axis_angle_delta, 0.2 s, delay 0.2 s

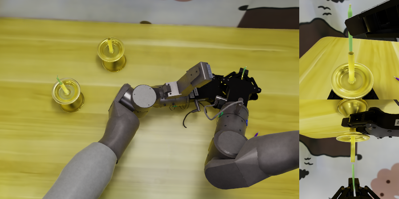R 511 -171 167, 85 -27 -44, 30 95 0, 3. L 518 -176 42, 22 -95 -23, -97 -22 0, 30. Camera 156 33 971, 33 1 -94, 4 -100 0

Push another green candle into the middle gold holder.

right position: 0.0 0.0 -0.4; rotation: -0.18 0.44 0.88 0.1; gripper: 0.0
left gripper: 1.9
